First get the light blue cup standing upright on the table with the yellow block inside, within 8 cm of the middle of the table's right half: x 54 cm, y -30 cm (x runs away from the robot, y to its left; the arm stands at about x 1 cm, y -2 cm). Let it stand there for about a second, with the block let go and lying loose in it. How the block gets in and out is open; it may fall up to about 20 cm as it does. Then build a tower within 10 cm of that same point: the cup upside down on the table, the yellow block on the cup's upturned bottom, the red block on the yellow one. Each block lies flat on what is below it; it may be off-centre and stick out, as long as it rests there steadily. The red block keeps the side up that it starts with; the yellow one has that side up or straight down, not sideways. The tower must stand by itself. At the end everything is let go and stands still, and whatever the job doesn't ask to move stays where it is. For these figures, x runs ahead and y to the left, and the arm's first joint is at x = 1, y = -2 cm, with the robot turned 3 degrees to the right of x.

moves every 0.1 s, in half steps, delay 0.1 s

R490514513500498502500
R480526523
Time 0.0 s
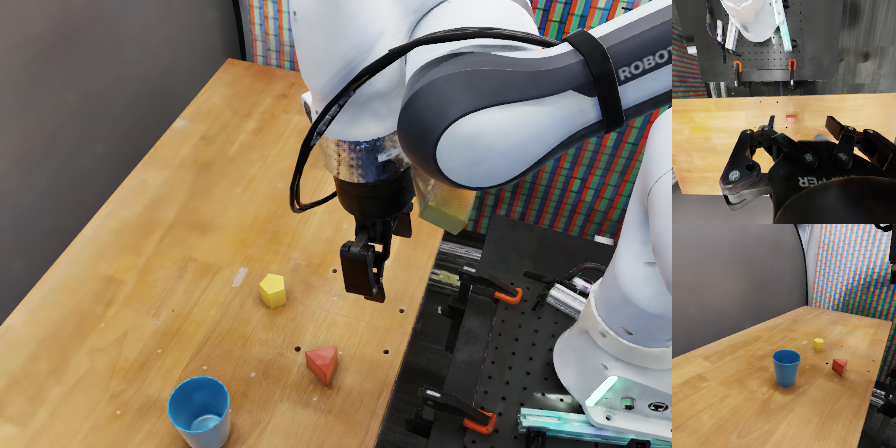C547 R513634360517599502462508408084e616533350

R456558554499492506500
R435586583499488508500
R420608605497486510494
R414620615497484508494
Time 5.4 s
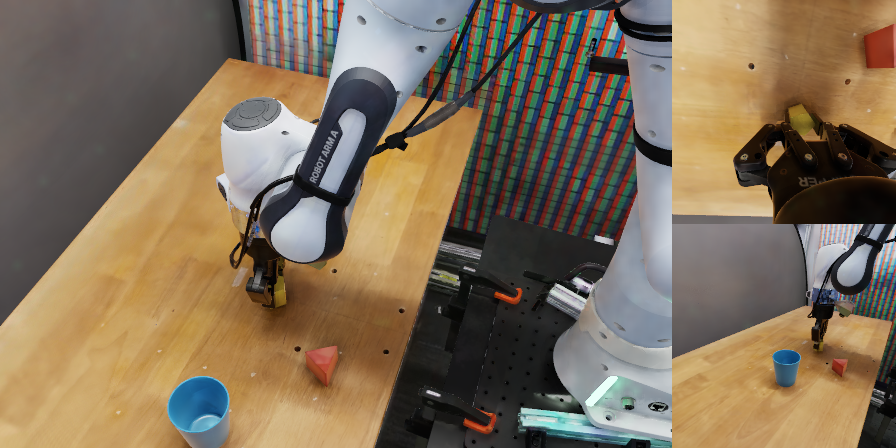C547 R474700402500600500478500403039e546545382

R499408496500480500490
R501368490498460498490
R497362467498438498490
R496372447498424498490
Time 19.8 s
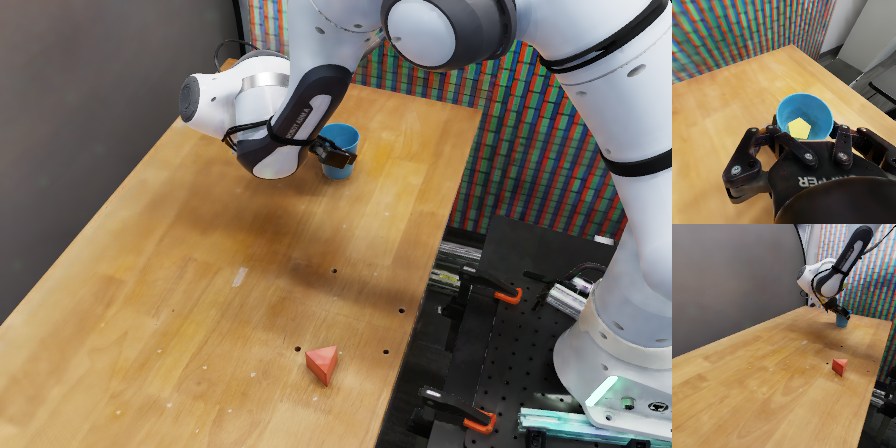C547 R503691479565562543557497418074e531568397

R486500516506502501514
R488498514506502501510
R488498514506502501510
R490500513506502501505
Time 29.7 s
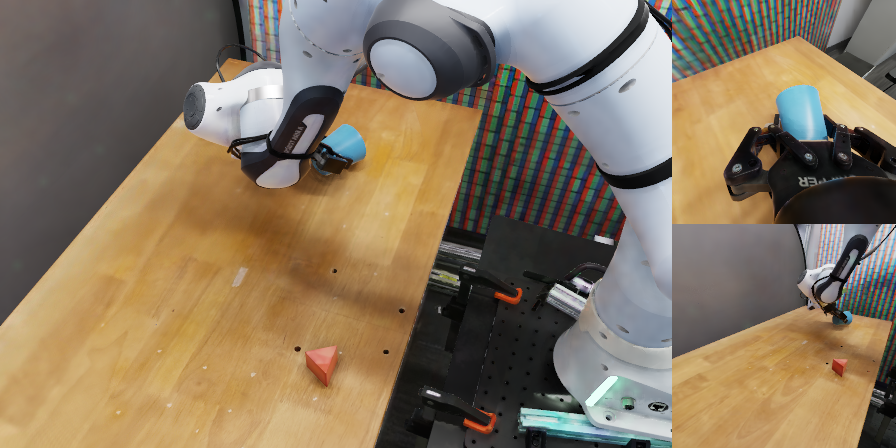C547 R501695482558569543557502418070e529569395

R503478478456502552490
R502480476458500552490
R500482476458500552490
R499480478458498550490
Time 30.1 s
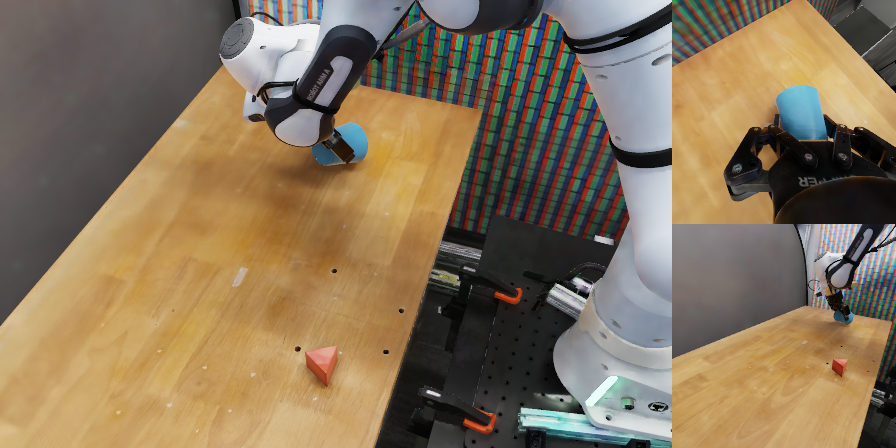C547 R501693481538589527556502417070e541558400

R497478481460498551490
R496476485462498551490
R487476480462496553490
R477478476462496553490
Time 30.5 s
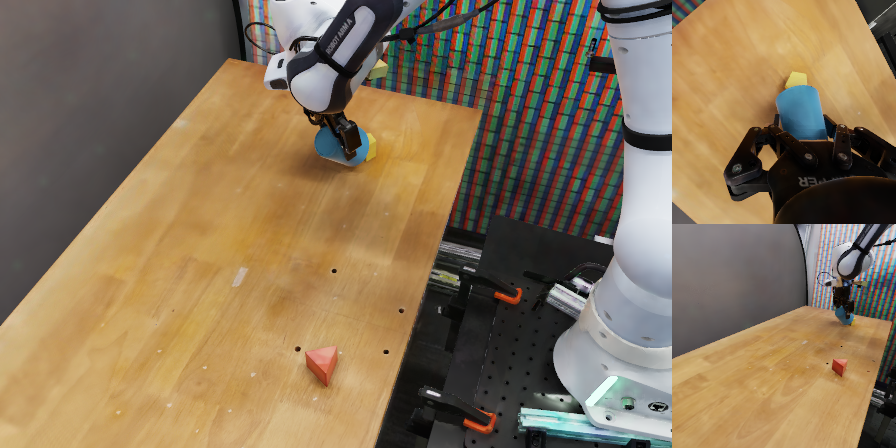C547 R501691480514599509555500416070e553552405

R470480473469496544490
R467484475476496537490
R473488480484496524490
R478492485490496515490
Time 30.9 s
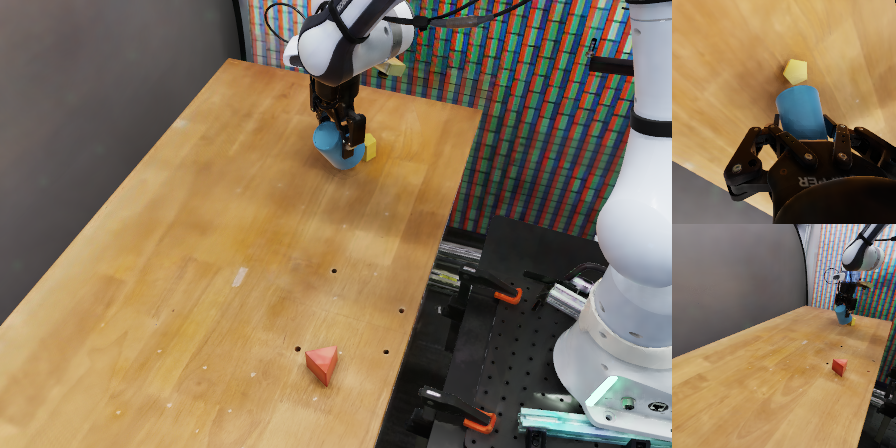C547 R498689477496600497555499417070e560550409

R485492492495496509490
R487492494497496508490
R490492497497498508490
R492492497497498508490
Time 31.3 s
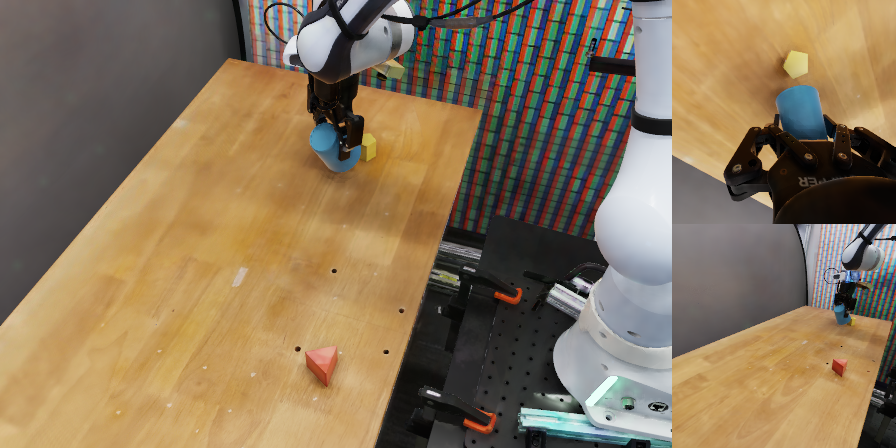C547 R497689476494600496556500417070e561550409

R496494499497498506490
R498494502
R500496500
hold
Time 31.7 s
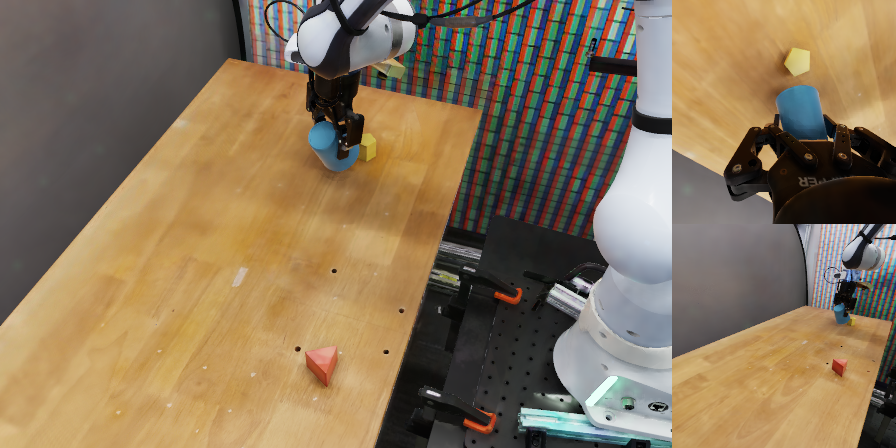C547 R496688476491599495556500417070e561550410

hold
hold
hold
hold
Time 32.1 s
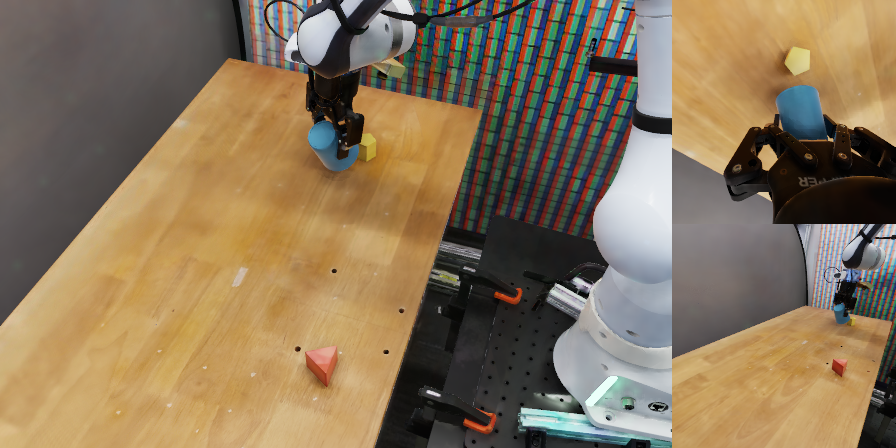C547 R496688476491599494557500418070e562550410

hold
R491500495493500509490
R482500487487500518490
R480502487474500537490
R481506489464500549490
R485516494459500559490
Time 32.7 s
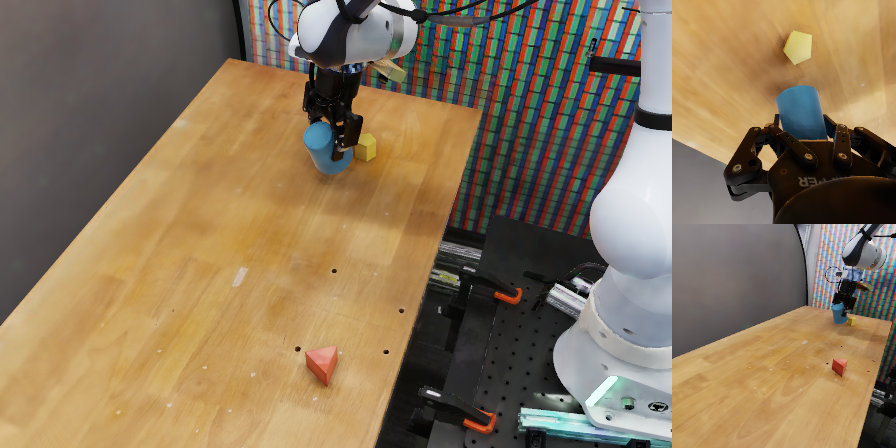C547 R493687472477596485556500417070e567550413

R486526498456498562490
R481530503464498553490
R475530506470498542490
R469530508480498527490
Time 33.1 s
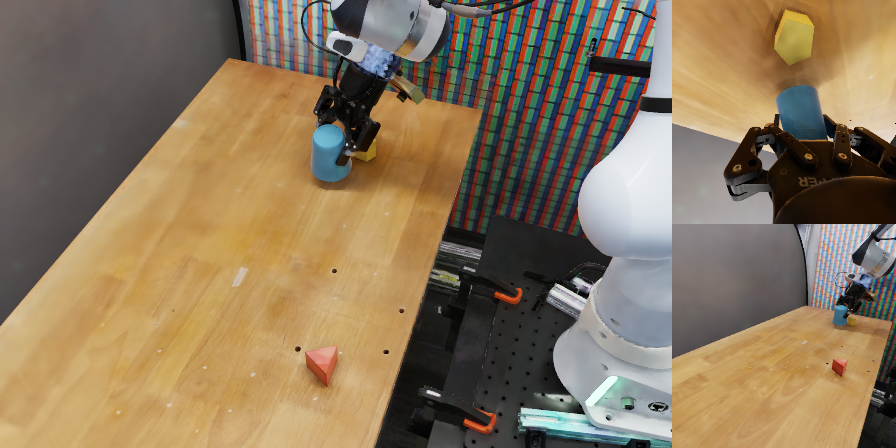C547 R495689471453582468556500417070e576555422

R467528507487498516490
R469526506495498509490
R475524504495498505490
R483518508
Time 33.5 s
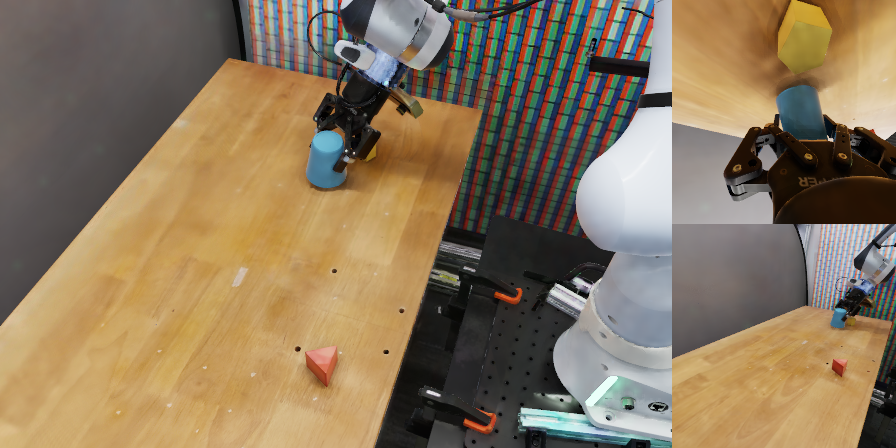C547 R492692471448578464557500418070e579560426

R486514510
R488512510498500502514
R488512510498500502514
R489512508498500502514
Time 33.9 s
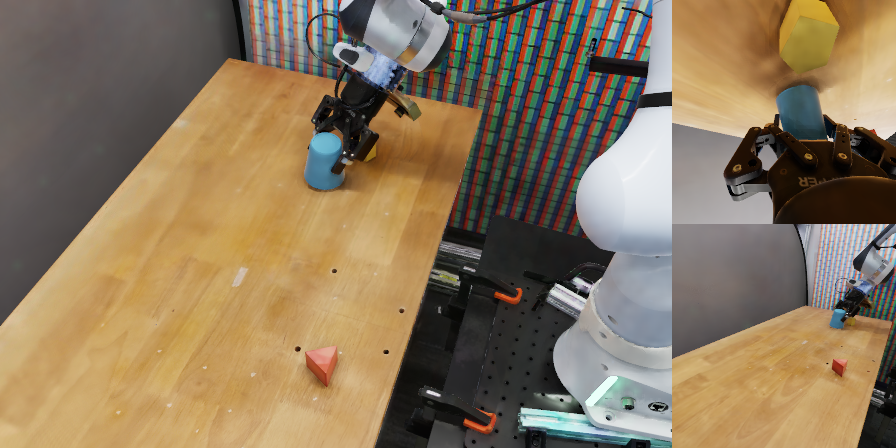C547 R492693471448578464557500418075e579561427

R491512507498500502508
R492510503
R496506501
hold
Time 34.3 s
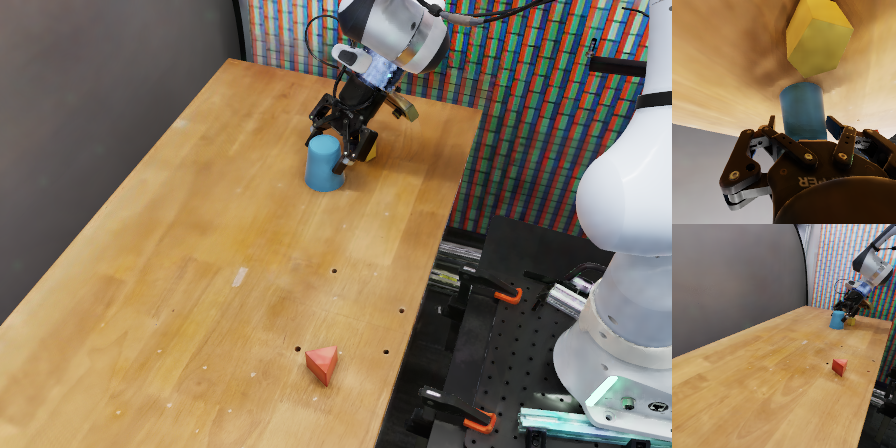C547 R490694472447577464556500417084e579562429

hold
R504498501
R506498499
R506500499
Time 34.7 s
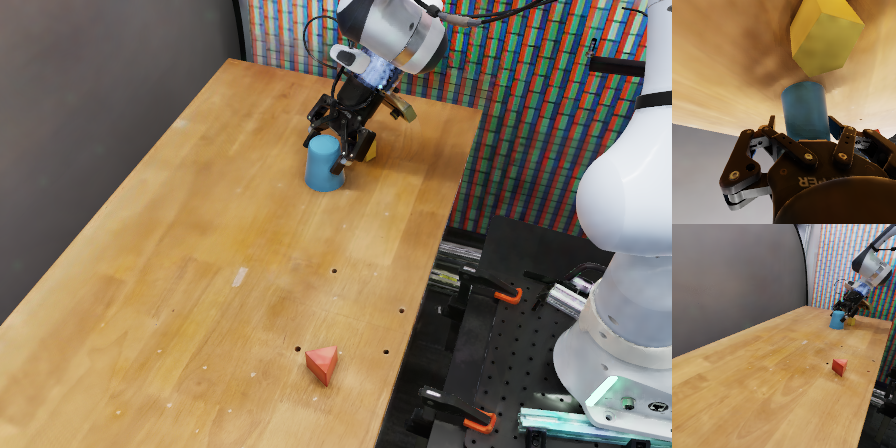C547 R490694472447576463556500417084e578563429

R506500499
R506500499
R504498499
R502498498
R502496498
R512480504
R521466511
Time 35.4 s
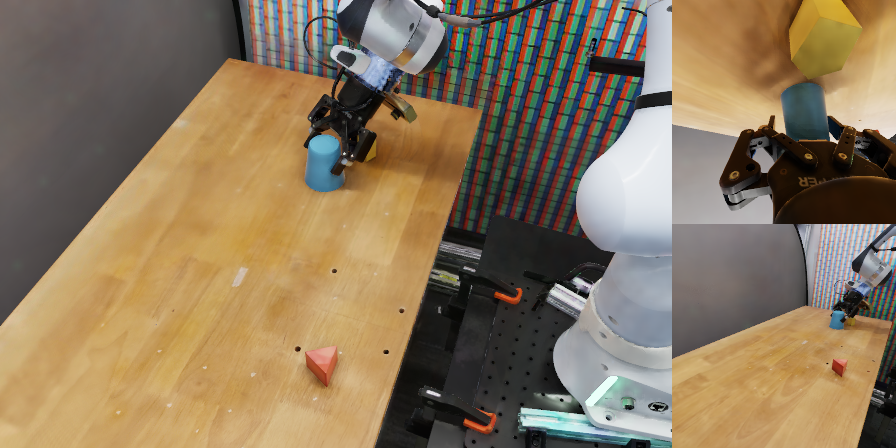C547 R490694472447577463557500418084e578562428

R541440526505500495500
R559420539508498489500
R568430544522494471495
R574448547533492454495
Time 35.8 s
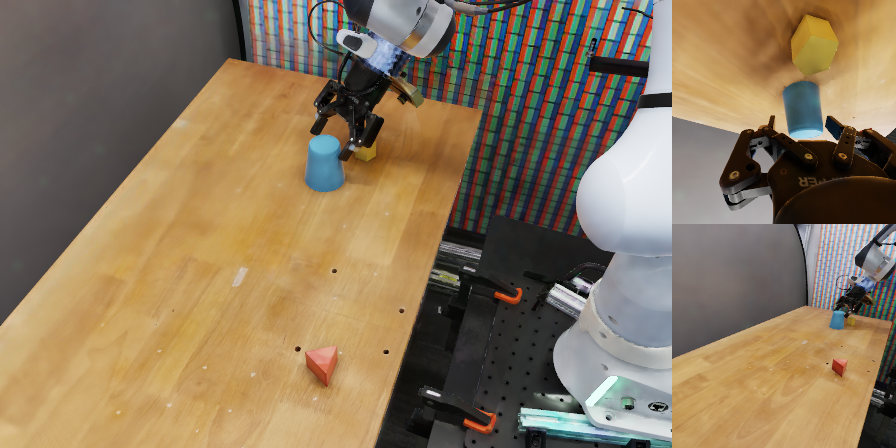C547 R496686478451580466558501419082e578557424

R571468543541492443492
R563482536546492438500
R556492534547492440494
R555496536547494444500
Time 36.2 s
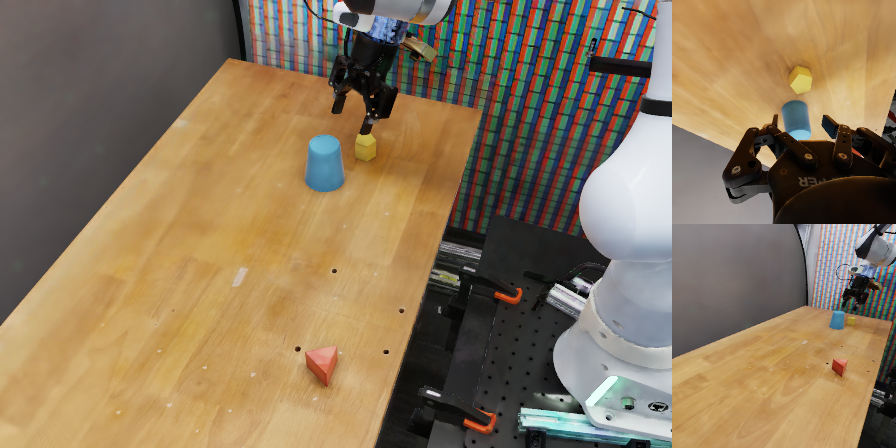C547 R507681486479596482565500424073e573550416

R544500529537496457500
R535502521529498470500
R522506513518502485500
R513508506511504494500
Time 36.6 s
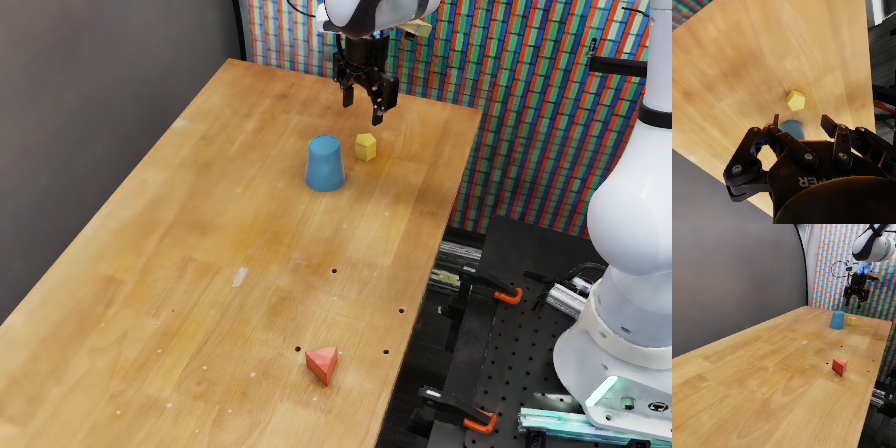C547 R512680490499600497568498426071e568548411

R508510501507504497500
R504510501506504499500
R502510498506504499500
R498510498
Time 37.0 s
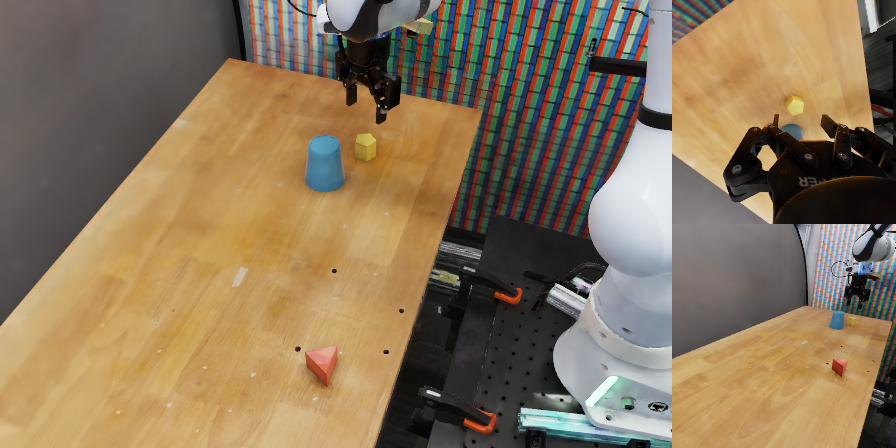C547 R513680490500600498567499426071e568548410

R499508496
R499506496
hold
hold
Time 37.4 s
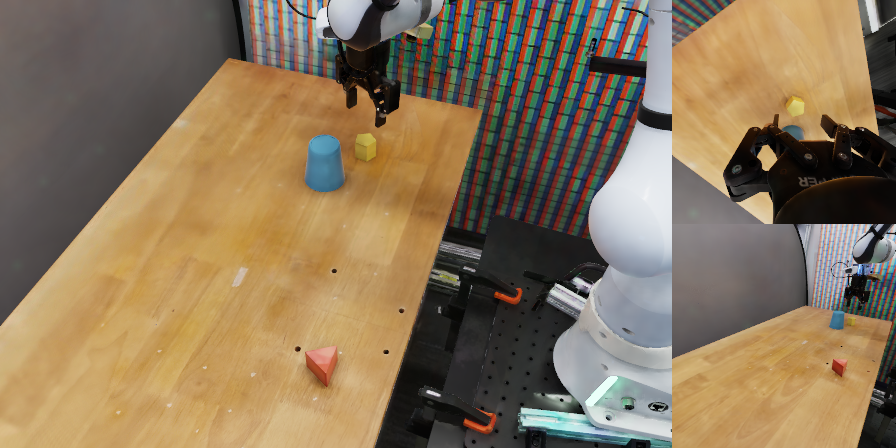C547 R513681490501600500566500425071e567548410

hold
hold
hold
hold
